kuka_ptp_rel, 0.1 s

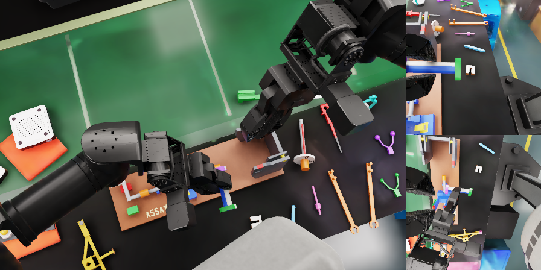R joints -90 -58 79 -104 -23 -49 88, 337 -124 394, -21 42 -88, -6 90 44, 21. L joints -73 33 -93 -97 -16 -35 -53, 299 -60 158, -26 -45 -85, 10 87 -49, 19. Camera 153 38 1142, 28 -9 -96, -32 -95 0

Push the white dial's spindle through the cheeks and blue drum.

R: GRIP(22.1)
L: PTP_REL {A1 0.01, A2 0.08, A3 -0.07, A4 0.16, A5 -0.03, A6 -0.16, A7 -0.02}
L: GRIP(5.3)
